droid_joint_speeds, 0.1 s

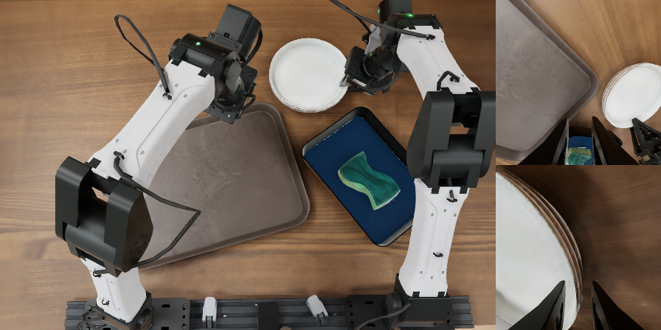R joints -1 139 113 -58 -19 18, 489 -198 36, 10 33 -94, -30 -89 -35, 24. L joints -27 113 99 -60 0 -88, 395 50 160, 24 -14 -96, 84 -47 27, 22. Camera 32 24 890, 30 1 -95, -2 -100 -1

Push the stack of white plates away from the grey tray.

[0.00, 0.00, -0.02, 0.03, 0.00, 0.00, 0.82, 0.00, 0.00, 0.00, 0.00, 0.00, 0.00, 0.76]
